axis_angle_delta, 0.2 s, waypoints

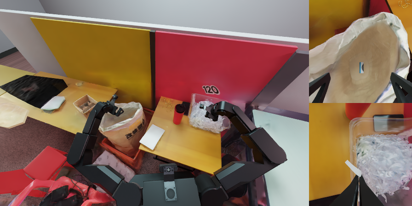R 422 -324 213, 32 18 -93, 87 -45 21, 2. L 564 332 177, 50 -38 -78, -60 -80 0, 99. Camera -68 70 942, 66 -3 -75, -6 -100 -1

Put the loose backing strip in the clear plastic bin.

right position: 9.2 -6.2 -2.8; rotation: 0.41 0.45 -0.79 15.2; gripper: 0.0
left position: 0.0 0.0 -0.1; rotation: -0.18 0.55 -0.82 0.6; gripper: 10.0
